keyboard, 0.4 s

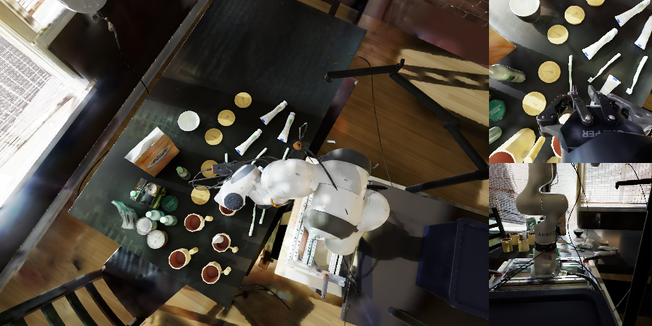R -56 1197 230, -5 90 43, 99 0 11, 34. Camera 1337, 0 97 24, 100 0 0

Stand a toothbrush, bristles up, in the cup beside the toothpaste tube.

> a13 f37 w24 e1 x1
